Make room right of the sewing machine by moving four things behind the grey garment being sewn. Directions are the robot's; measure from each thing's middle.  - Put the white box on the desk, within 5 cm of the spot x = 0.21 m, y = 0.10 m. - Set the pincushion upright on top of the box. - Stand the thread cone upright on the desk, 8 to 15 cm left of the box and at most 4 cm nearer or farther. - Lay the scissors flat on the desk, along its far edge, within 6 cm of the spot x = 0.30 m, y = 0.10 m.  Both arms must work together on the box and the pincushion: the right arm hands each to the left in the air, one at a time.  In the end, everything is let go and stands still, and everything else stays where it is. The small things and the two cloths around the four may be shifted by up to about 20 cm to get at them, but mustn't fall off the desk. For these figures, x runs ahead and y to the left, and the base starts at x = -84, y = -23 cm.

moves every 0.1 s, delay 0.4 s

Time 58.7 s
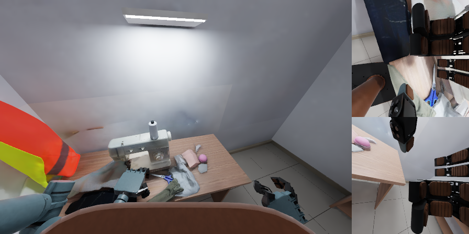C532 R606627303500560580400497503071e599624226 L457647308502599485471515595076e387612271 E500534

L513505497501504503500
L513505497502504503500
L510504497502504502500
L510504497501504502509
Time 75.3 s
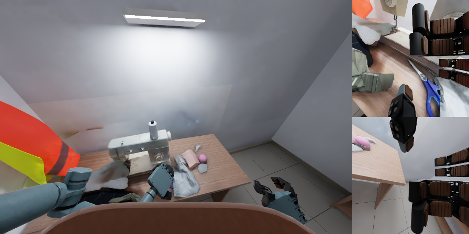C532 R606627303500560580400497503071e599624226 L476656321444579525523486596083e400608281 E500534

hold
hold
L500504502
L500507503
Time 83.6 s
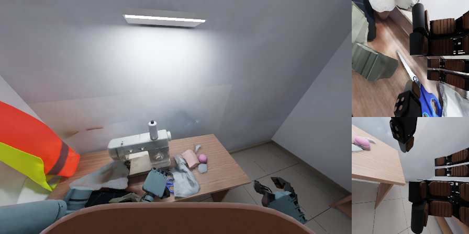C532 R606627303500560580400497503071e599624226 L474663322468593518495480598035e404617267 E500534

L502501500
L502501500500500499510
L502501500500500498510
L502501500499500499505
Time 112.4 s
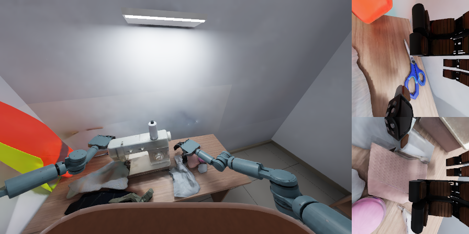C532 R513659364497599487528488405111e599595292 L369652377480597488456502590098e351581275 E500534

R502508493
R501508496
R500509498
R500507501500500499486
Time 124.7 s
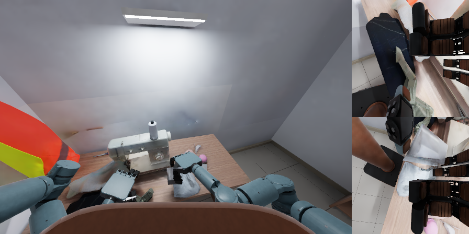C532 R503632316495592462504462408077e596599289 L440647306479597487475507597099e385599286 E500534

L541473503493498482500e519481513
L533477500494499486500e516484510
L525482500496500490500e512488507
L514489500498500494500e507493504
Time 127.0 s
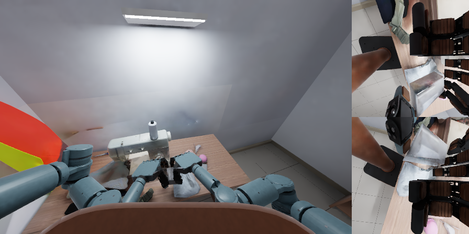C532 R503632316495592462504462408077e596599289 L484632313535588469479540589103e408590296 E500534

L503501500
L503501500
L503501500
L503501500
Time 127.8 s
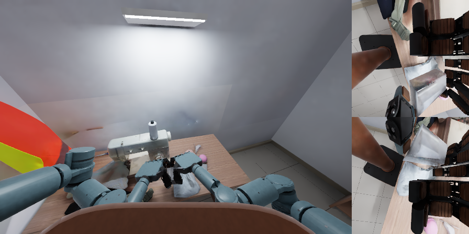C532 R503632316496592462503462407077e596599289 L486633313535588469478540589103e410592294 E500534

L502500500
L502500500
L503500500
L503500500
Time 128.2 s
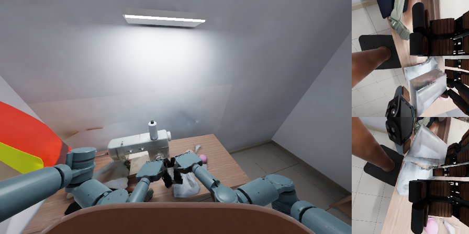C532 R504633317496592462503462407077e596599289 L487634313535588469477540589104e411592294 E500534

L503500500
L503501500
L502500500
hold
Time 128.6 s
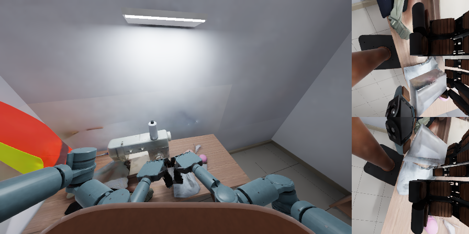C532 R504633317496593462503462407077e596599289 L488634314535589469477540589103e412592294 E500534

hold
hold
hold
hold
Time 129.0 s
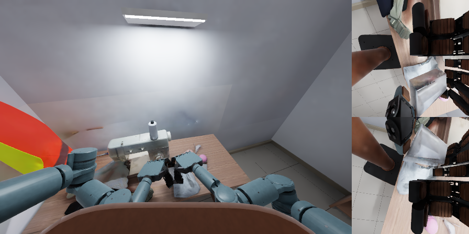C532 R505633317497593462502462407077e596599289 L488634314534589469477540589103e412593294 E500534

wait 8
L501500500500500500492
L501500500500500500492
L501500500500500500486
L500500500500500500491
L501500500500500499489
L501500499500500499491
L500500499500500500490
L501500500500501500493
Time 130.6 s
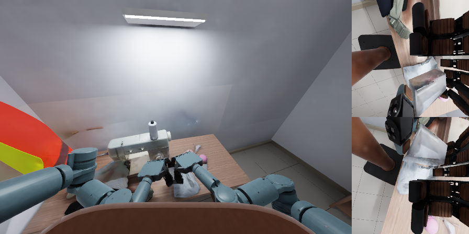C532 R504633317497593462502462407077e596599289 L488634314534589469476540589090e412593293 E500534

hold
hold
hold
hold
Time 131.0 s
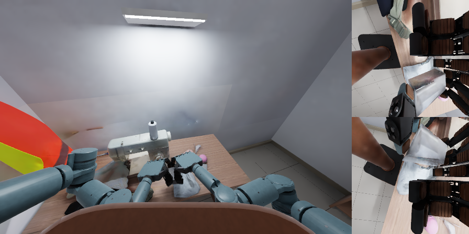C532 R504633317497593462502462407078e596599289 L488634314535589469476540589076e412593293 E500534

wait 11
L500500500500500500520
L500500500500500500520
L501500500500500500522
L502501500500499500515
L502501500500498500507
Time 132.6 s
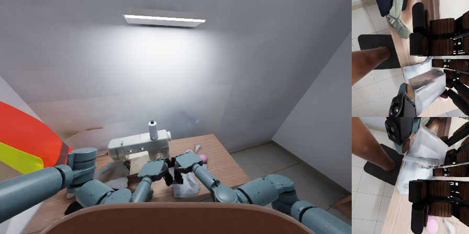C532 R505633317497593462502462407078e596599289 L488634314535589469477540589078e412593293 E500534

L502501500500498500500
L502501499
hold
hold
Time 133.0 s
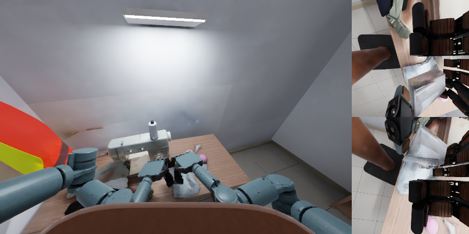C532 R505633317497593462502462407078e596599289 L489635314534589470476540589100e413593293 E500534

hold
hold
hold
hold
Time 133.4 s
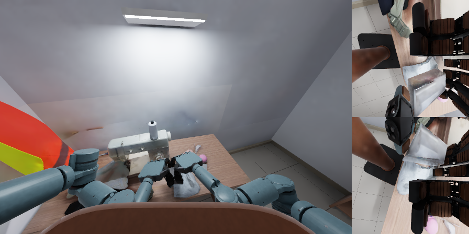C532 R504633317497593462502462407078e596599289 L489635314535589470474540588100e414593293 E500534

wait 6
L500501500500500500494
L501502499500500500494
L501502499
L501502499
L500501499500500500470
L500501499500500500470
L501500500500500500491
hold
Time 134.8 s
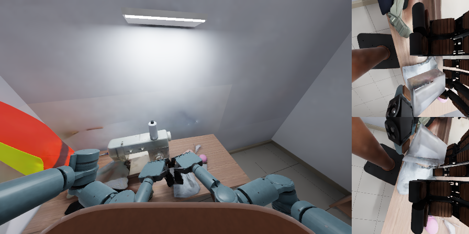C532 R505633317497593462502462407078e596599289 L489635315535589471474539588097e414594292 E500534

hold
hold
hold
hold
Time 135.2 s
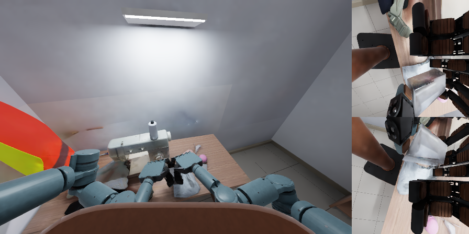C532 R504633317497593462502462407078e596599289 L489635314535589471474539588075e414594292 E500534

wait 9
R500499499500500501512
R500499499500500501512
R500499499500500500514
R500499499500500500511
R500499499500500501514
R501500499500500501511
R500500499500499500506
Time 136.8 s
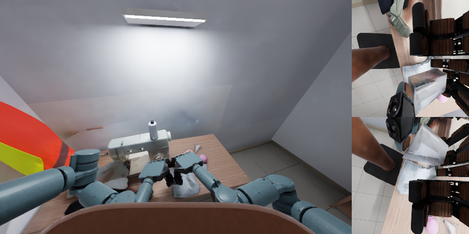C532 R505633317497593462502462407088e597599289 L489635314535589471474539588072e414594292 E500534

hold
hold
hold
hold
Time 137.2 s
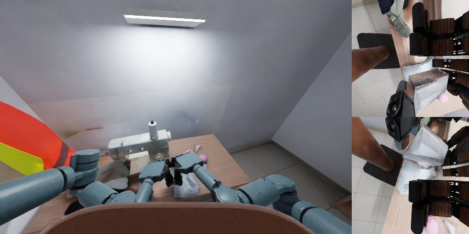C532 R505633316496593463503463407098e597599289 L489635314535589471474539588070e415594292 E500534

R501500501
R503500501
R505499502500500500506
R505498503500500500506
R507496504
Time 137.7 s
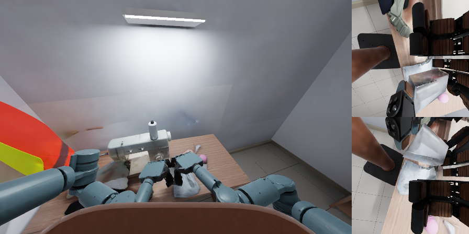C532 R505633316496593463503463407099e597599289 L489636314535589470474539588070e415594292 E500534

R509495504
R511495503
R512495503e510503497
R512495503e509503496
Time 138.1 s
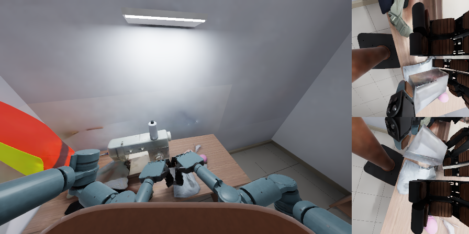C532 R506632317495592462504462407103e599598289 L490636314535589470474540588070e415594292 E500534

R508497502
R507497502
R508496502
R508497502
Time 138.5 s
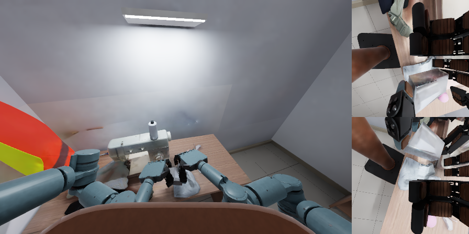C532 R510629318495593462504463407104e603598289 L490635314535589470474540588070e415594292 E500534

R508497502
R507497502
R506498502
R505498501
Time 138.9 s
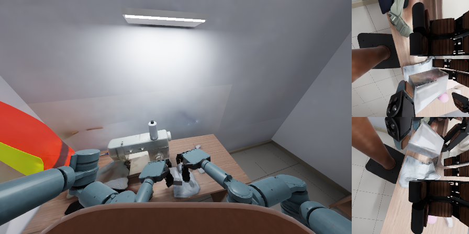C532 R513628319495592462504462407104e606598289 L490635314535589470474540588070e415594292 E500534

R505498501500501500495e502504496
R504499501500501500495e502504496
R504499500
R504498501
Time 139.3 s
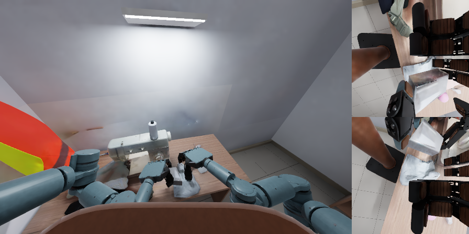C532 R516627319495592462504462407104e609598289 L490635314535589470474540588070e415594292 E500534

R503499501
R503500501
R503499501
R503499501
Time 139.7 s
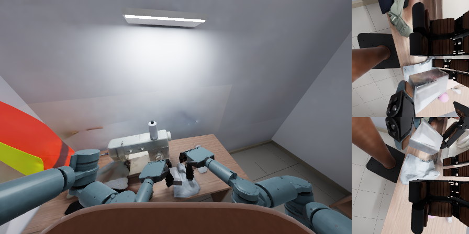C532 R517626319495592462504462407101e610598288 L490635314535589470474540588070e415594292 E500534

R503499501
R503499501
R502499500
R502499500
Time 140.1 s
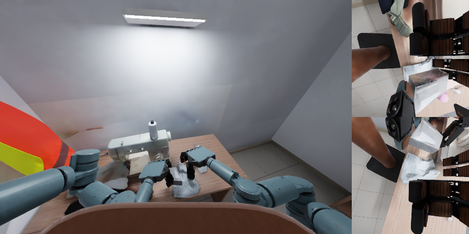C532 R519626320495592462504462408101e611598288 L490635314535589470474540588070e415594292 E500534

R503499501
R503499501
R502499501
R502499501e501504496
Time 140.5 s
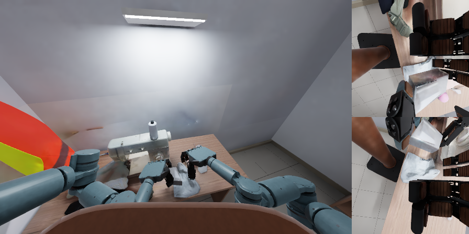C532 R520625320495592462504462408101e612598288 L490635314535589470474540588070e415594292 E500534

R503499501e502504496
hold
hold
hold
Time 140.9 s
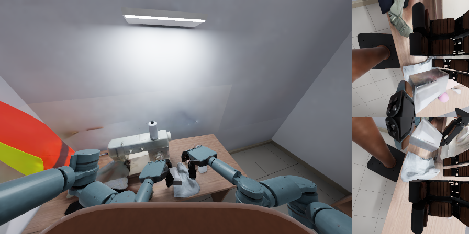C532 R521625320495592462503462407101e612598288 L490635314535589470474540588070e415594292 E500534

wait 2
L497502501501500499500e496501500
L491505503504501499500e487504499
L482509504507503499500e477508497
L474513501509505499500e467510496
L469515494510507499500e461511493
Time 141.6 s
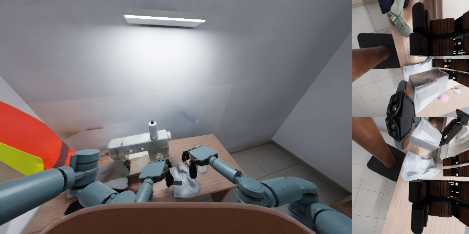C532 R521624320495592462503462407101e613599287 L489636314535589471475539588070e413594292 E500534

L467515485509509498500e456511490
L466515475507511498500e453508487
L467513465505513498500e453505485
L469510458503514497500e456502484
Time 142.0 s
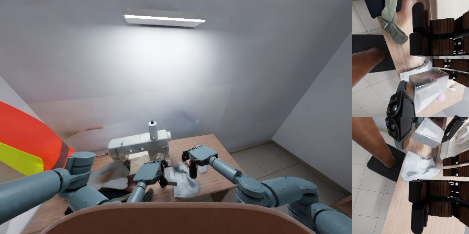C532 R521624320495592462503462407101e613599287 L482639315536591479481529594070e403597291 E500534

L473506456500513497500e460499484
L477503458498511498500e467498486
L483501467498508498500e476497489
L490500479498505498500e486498493
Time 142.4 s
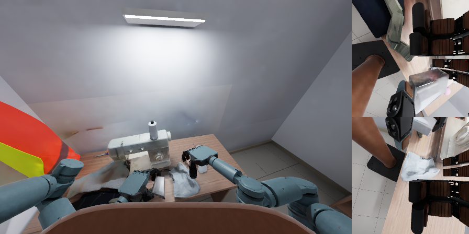C532 R521624320495592462503462407101e613599287 L469644303538591482499520598070e385600286 E500534

L496500492e495499497
hold
hold
hold
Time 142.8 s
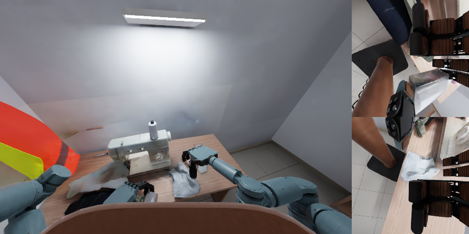C532 R521624320495592462503462407101e613599287 L461644288538589475514521597070e373599281 E500534

hold
L491501505501498501500e495497500
L467502519501492502500e482487500
L436500535501485503500e466472499
L409493546502479503500e455459494
L392481548505474503500e450450487
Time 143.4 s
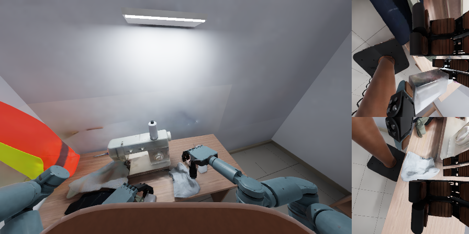C532 R521624320495592462503462407101e613599287 L459645287538589474515522596070e370598280 E500534

L385468543508471502500e452447478
L389458532510472500500e458448471
L401455519511475499500e466453468
L424460508510480499500e477464471
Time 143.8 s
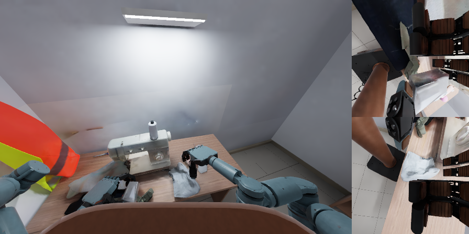C532 R521624320495592462503462407101e613599287 L430642302542590486490520598070e356586278 E500534

L455474502506488500500e487479481
L483490501502495500500e495491493
L497498501
hold
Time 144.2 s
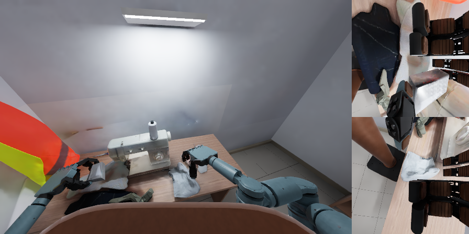C532 R521624320495592462503462407101e613599287 L387625313543589515454507588070e341567267 E500534

hold
hold
L499504503500501501500e500500500
L499514510499502503500e502502503
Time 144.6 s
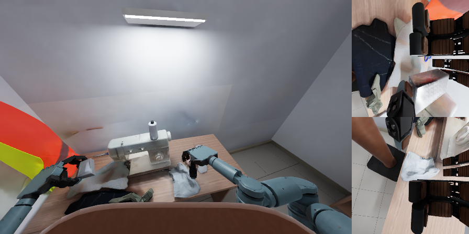C532 R521624320495592462503462407101e613599287 L379621313542588521448504585070e338562263 E500534

L496526521497502506500e504505506
L492534531495501507500e505506508
L486538540495500507500e507508510
L481539546494498505500e508509511
L477536549493495503500e509509511
L475530549494493501500e509509511
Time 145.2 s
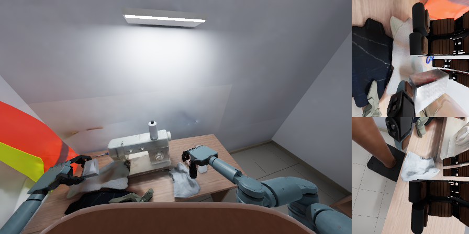C532 R521624320495592462503462407101e613599287 L378629319537591517449505586070e339563265 E500534

L476524545495492498500e509508511
L480518537495493496500e508506510
L485511528496494496500e506504507
L491505517498496498500e504503504
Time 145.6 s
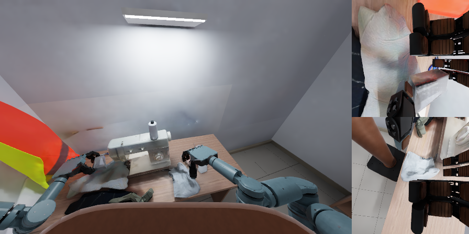C532 R521624320495592462503462407101e613599287 L369646339531595509445510583070e342567269 E500534

L497501507e502502502
hold
hold
hold
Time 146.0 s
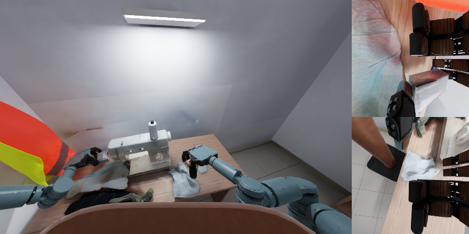C532 R521624320495592462503462407101e613599287 L362653352535594506438518576070e345569273 E500534

hold
L499506500
L499511500
L499511499
L499510500500500499500
L499510500
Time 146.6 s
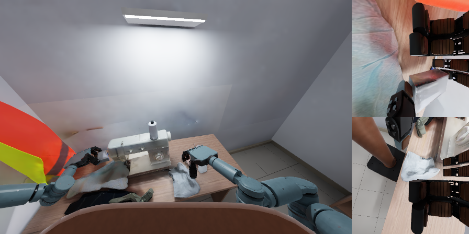C532 R521624320495592462503462407101e613599287 L361653354535593506438519576070e345570273 E500534

L499510500
L499508500
L499507500
L500507500
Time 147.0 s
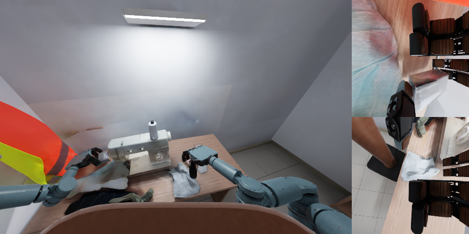C532 R521624320495592462503462407101e613599287 L361657354536593506438519576070e347573274 E500534

L500506500
L500506499e501507497
L499505499e500506496
L499505499
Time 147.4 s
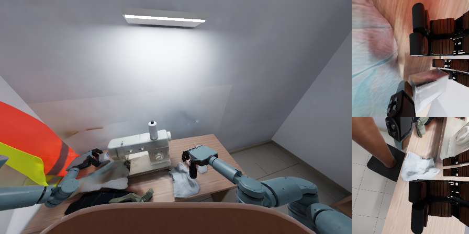C532 R521624320495592462503462407101e613599287 L360660354536593506438519576070e348575274 E500534

L499504500
L500504500
L500503500
L500503500
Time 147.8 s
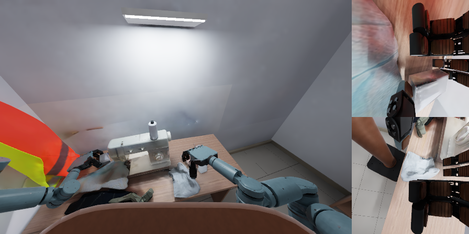C532 R521624320495592462503462407101e613599287 L360662354536593506438519576070e349578274 E500534

L500503500
L500502500
L500502500
L500503500
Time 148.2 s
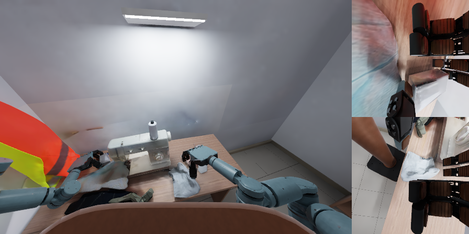C532 R521624320495592462503462407101e613599287 L360664354536593506438519576070e349579274 E500534

L500503500
L500503499
L500502499
L500502500
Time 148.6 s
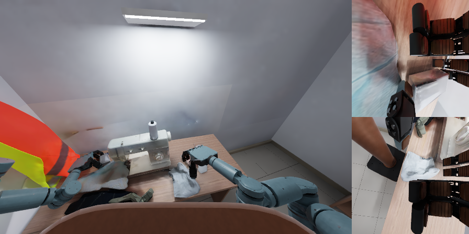C532 R521624320495592462503462407101e613599287 L360664354536593506438519576070e350580274 E500534

L500502500
L500503499
L500503499
L500503499
